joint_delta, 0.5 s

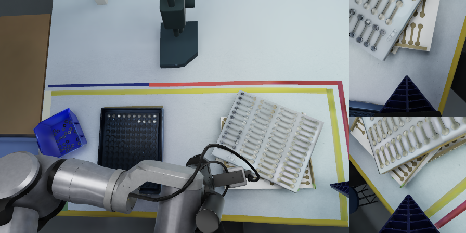R joints 16 -80 3 -104 -102 64 -136, 202 -372 81, 3 46 -89, 68 -66 -32, 0. L joints -63 32 -74 -120 52 81 69, 223 -29 81, 5 -25 -97, -98 -19 0, 0. Camera 305 1 717, 14 10 -99, 1 -100 -10

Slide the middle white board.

L509475520527487495504500
